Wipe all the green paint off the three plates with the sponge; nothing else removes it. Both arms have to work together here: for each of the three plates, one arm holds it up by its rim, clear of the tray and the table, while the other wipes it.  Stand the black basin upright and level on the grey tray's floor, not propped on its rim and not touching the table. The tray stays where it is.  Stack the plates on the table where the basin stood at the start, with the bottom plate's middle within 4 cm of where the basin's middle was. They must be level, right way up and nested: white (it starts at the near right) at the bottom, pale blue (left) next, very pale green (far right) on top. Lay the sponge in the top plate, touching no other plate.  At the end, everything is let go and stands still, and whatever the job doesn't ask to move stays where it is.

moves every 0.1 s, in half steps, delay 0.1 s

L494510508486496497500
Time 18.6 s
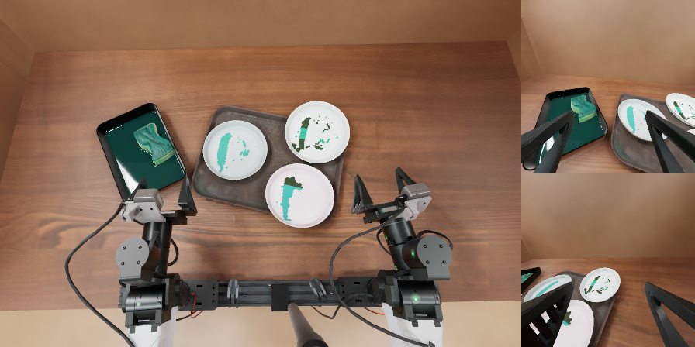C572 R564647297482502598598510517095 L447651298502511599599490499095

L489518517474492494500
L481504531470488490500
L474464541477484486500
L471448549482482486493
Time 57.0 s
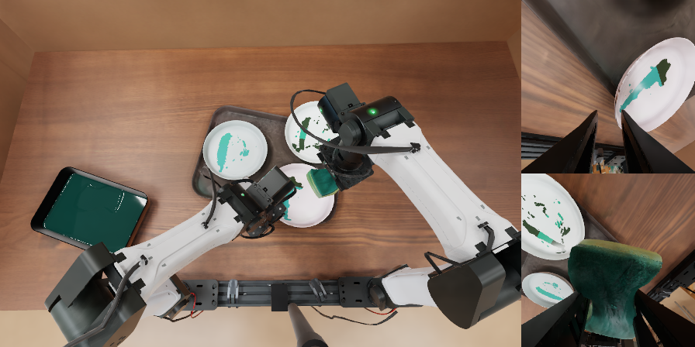C572 R543655300500600498548498412047 L507681282526596510573474564032

L513534501
L512522503502500496500
L513508505502500494500
L509498504502500496493
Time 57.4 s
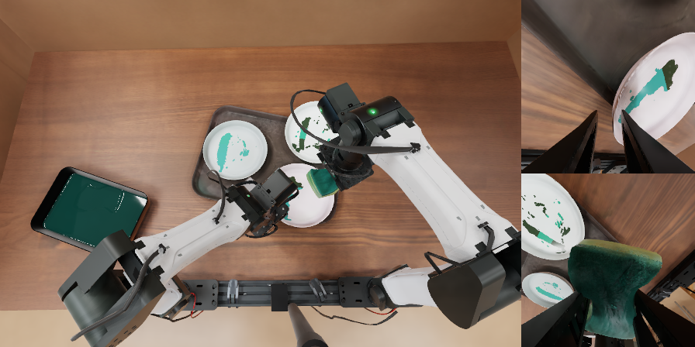C572 R543655300500600498548498412047 L509686283527596511572472563032

L506496502501500498493
L504498500
L502498501
hold
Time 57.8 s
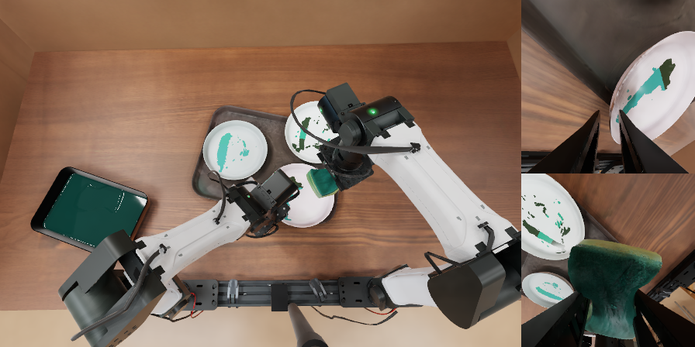C572 R543655300500600498548498412047 L510686283528595511572471563026

hold
L502498501501500498488
L502498501501500498488
L502498501500500500494
hold
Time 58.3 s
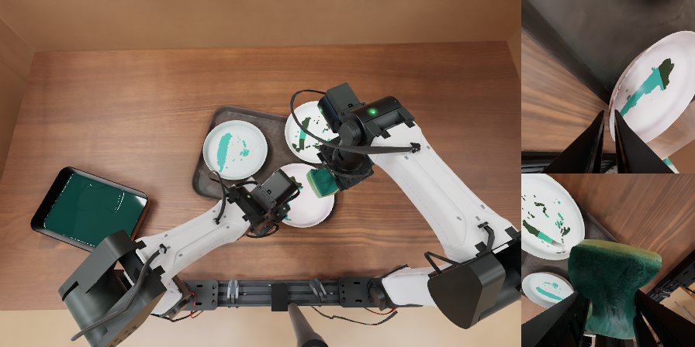C572 R543655300500600498548498412047 L510686283528595512572471563014

hold
hold
L500498500500500500487
L500498500500500500487
hold
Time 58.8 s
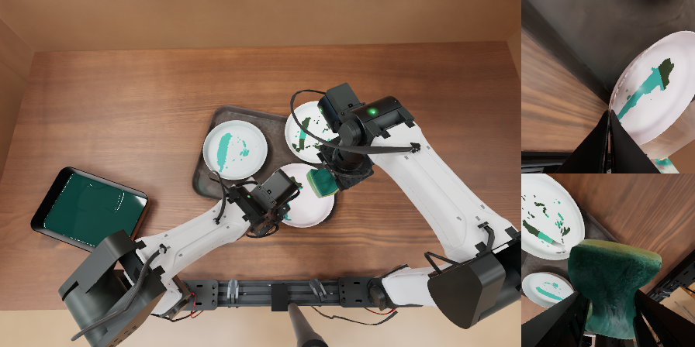C572 R543655300500600498548498412047 L510686283528595512572471563003

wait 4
L510470508504500495498
L517440516506500492498
L522434520509500489498
R473500508 L506424528513492488498
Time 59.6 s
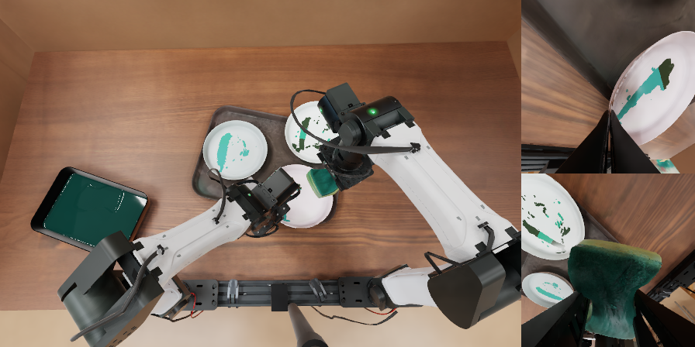C572 R543655300500600498548498412047 L510684283527596510572473564003

R444498516 L484422528512482492498
R445502518 L480434527511482494498
R436508515 L474452532513476495498
R429508514496504498490 L462472530512474498498
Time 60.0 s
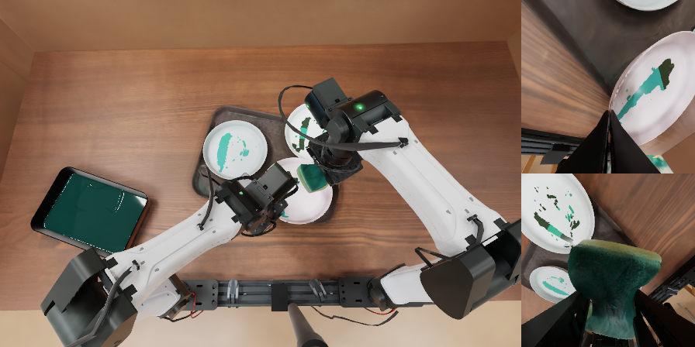C572 R537654303499600500549501413047 L507676284527595514569471567003

R419506519 L450484527508470501498
R417508518496506498490 L446492527507468503498
R416510520496506498490 L444498525507468503498
R414510519496506498490 L446498526510470502498
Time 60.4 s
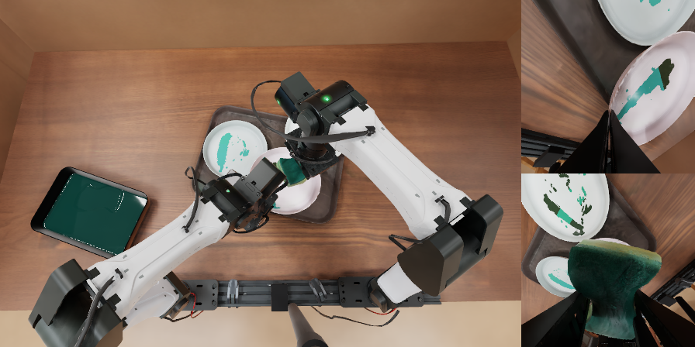C572 R524653307499600501549501413047 L501674288523595520559470574003

R417510518 L452496523511472500498
R424510516 L460494523511476500498
R434512514498504499490 L469494522511480500498
R444514510 L475496520509484499498
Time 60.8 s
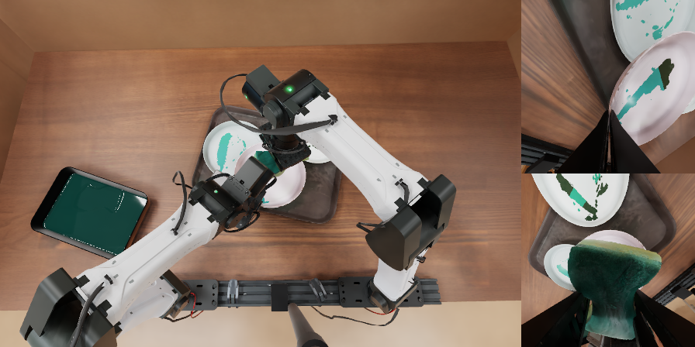C572 R511653311498600501548501412047 L495674290519595525550468580003

R456514506 L479496515509486499498
R468522500 L484494513507490499498
R476530496495502496490 L489494511508492497498
R479532494495502496490 L492494510506494496498
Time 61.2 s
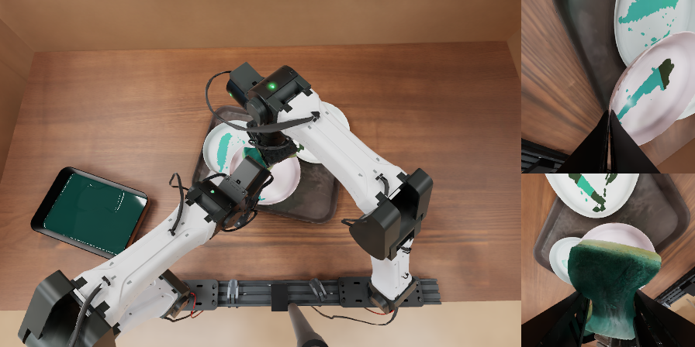C572 R505653313498600501547502412047 L493674291517595528547467582003

R481534494494502493490 L492494510506496496498
R480532496495500496490 L494494508505496498498
R480534496495500496490 L495496507
R480532496495500496490 L498498504
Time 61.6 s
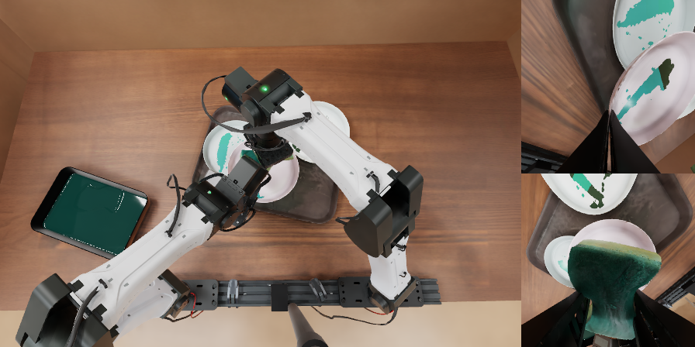C572 R504656313499600499547500412047 L492674292517594530545465582003

R483528495
R484524496
R488518497
R488516497
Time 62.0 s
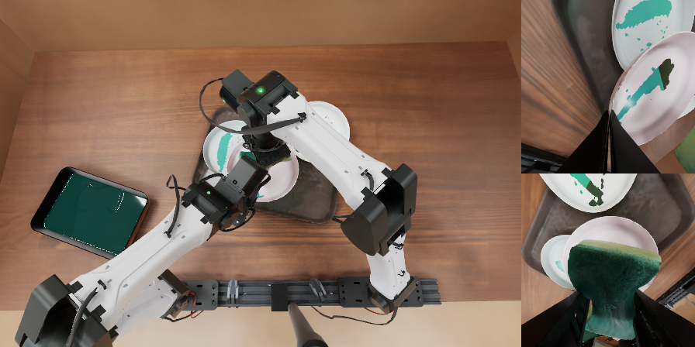C572 R503657312500600498547498412047 L492674293517594531545465582003

R488516497
R490514498
R494510498
R497504501
